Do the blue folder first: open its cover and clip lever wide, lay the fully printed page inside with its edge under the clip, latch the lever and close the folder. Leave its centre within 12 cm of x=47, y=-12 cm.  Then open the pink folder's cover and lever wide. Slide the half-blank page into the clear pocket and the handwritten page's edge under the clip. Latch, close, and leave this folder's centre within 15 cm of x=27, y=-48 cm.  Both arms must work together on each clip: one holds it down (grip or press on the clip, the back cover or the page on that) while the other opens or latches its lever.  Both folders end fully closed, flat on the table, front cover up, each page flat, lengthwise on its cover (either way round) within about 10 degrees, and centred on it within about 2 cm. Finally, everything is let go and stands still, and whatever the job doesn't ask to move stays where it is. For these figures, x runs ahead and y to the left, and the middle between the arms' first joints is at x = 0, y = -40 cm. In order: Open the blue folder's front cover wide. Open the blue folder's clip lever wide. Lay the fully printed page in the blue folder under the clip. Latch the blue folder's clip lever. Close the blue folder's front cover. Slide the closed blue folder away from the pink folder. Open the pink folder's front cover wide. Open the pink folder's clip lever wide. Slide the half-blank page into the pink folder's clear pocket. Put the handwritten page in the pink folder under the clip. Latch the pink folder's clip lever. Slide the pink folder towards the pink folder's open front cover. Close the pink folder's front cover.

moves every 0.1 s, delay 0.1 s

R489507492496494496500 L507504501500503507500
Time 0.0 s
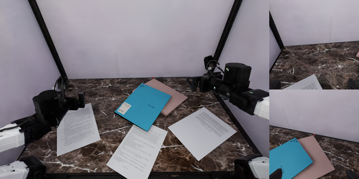C539 R568591390471529591596503529096 L420602380503518598600504496096

R478515485493488492500 L514508502499506515500
R468521478490482489493 L520512503499509521500
R460521474489478487493 L525511502500511524500
R469512480492483490495 L519504501502509518500
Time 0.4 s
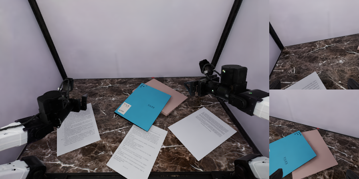C539 R563597386466538586593499537092 L423606381505522597598517491096

R469509481493483490500 L520501502503509517500
R468509479494483490500 L521501502503509517500
R471507481495484492500 L520501502503508515500
R468509479495483492494 L522502502503509516500
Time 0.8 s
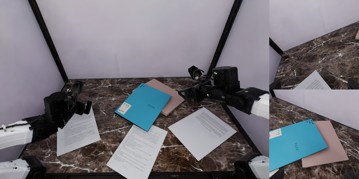C539 R554603380457550575585494552090 L429609381510525596592534482096

R468510479495483491494 L522499503505509516500
R469507481496484492500 L520498504505508515500
R467508479495483492500 L522498504505509515500
R467509479495483491500 L523497504506509516500
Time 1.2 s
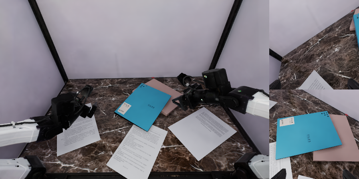C539 R545609374451559564575491565084 L434613382514527595584549474096

R469507480496484493500 L523495504506508514500
R466509479496483492493 L525496504506509515500
R467511477495483492493 L525494505507509515500
R468508480496484493500 L523490506507508513500
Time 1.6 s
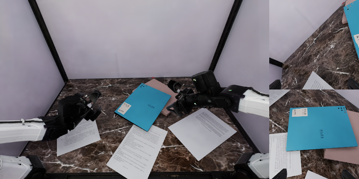C539 R536614368448567553564490576080 L440618381517530594571562467096

R467510479496483493500 L525490507508509513500
R467511478496482492500 L527488507508509513500
R469509479496484493500 L526488507508509511500
R467511477496482493494 L528490507508510512495
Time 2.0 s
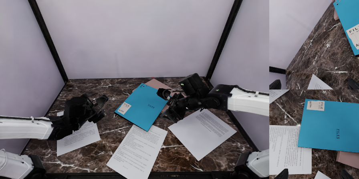C539 R527620362447575540550489586077 L445622382520532592557573462096

R467513476495482493494 L528491507509510513495
R470510479496483494500 L527490507508510511500
R468513478495482493500 L529491506508511512500
R468514477495481493500 L530491506509511513500
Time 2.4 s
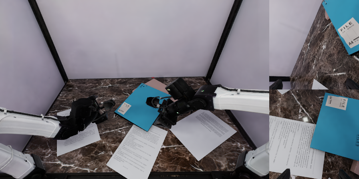C539 R518627356449581528535490593072 L450625383523534591541582459092

R471511479496483494500 L529490506509510511500
R470515477495481493500 L530495506508512512500
R471516476495480492500 L530495506509512513500
R474512480495482494500 L527492506508511510500
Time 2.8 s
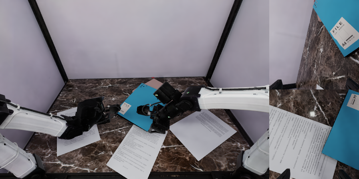C539 R510633351452586516519492598072 L455629383526535590524588459092

R477513479495483494500 L528493505508511510500
R482512480495484495500 L526492504508511508500
R481509482496485495500 L525492505508510507500
R482508482496486496500 L523492504507509506500
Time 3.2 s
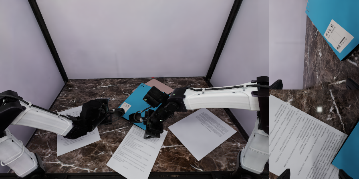C539 R504639347457590506504496600072 L460632384529537588508591460092

R487505485496489497500 L520489504507507503500
R493501488497492498500 L520488504507507503500
R496497491497495499500 L520489504507507503500
R496495493498496500500 L521491504506508503500
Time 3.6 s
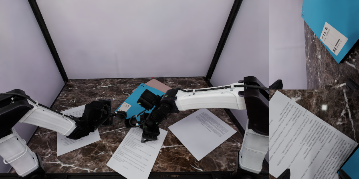C539 R501642344460592501496497600072 L462635384531537588498592462092

R495495493498497501500 L521491503506508503500
R495495493498497501500 L521491503506508503500
R496496494498498501500 L520491503506507503500
R497498495 L519489503506506501500
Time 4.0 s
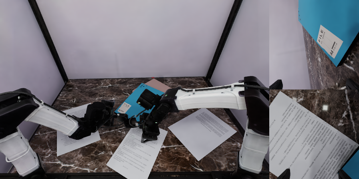C539 R500641343460591499494498600072 L464637384532538587489593464092

R499500498 L516487503505505499500
L515485503505504497500
L514485503504503496500
L513485503504503496500
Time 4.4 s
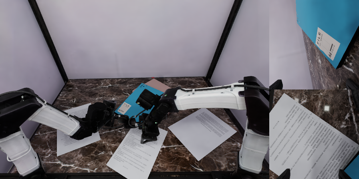C539 R499640342459591497493500600072 L465638384533538586485592465092

L513486503504503496500
L511488502503502496500
L508492501502501497500
L504497500
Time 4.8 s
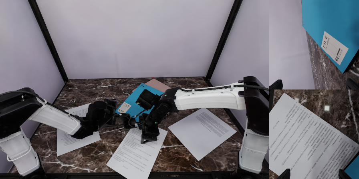C539 R499641342460591497493500600072 L468634385536534587487594468092

hold
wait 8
L500512500498500501500
L501521500497500501500
L502524500496500501500
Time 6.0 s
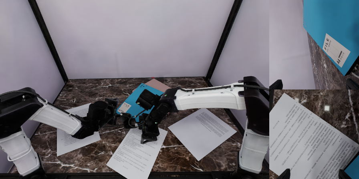C539 R499641342460591497493500600072 L469635385537534586487594468092

L502522500497501499500
L503515500498501497500
L503510501499501496500
L501510500499500497500
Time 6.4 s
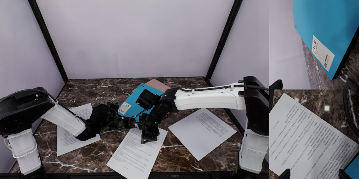C539 R499641342460591497493500600072 L470643385536538585485592465092

L500508500
L499508500
L499506500
L498507499
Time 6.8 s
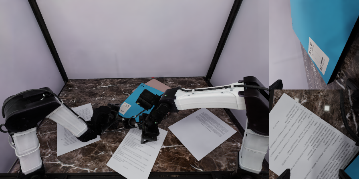C539 R499641342460591497493500600072 L470645385537538585485592465092

L498508499
L498509499
L497509498
L497505498
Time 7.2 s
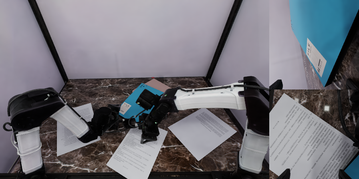C539 R499641342459591498493500600072 L471647386537537585486593465092

L496505498
L496505497
L496505497
L496505497
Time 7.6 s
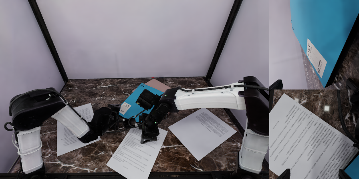C539 R499640342459591498493500600072 L471647386537537585487593466092

L496505497
L497504498
L497505498
L497505499
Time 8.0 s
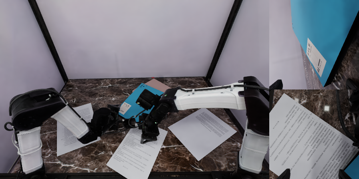C539 R499640342459591498493500600072 L471647385537536585488593466092

L498504499
L498504499
L499504499
L498504499
L498504499
L499504499
L499504499
L499504499
L499504499
L499504498
L500504498
L499496499501500501500
L499489500503500500500
L500488502503500500500
L502488505504500499500
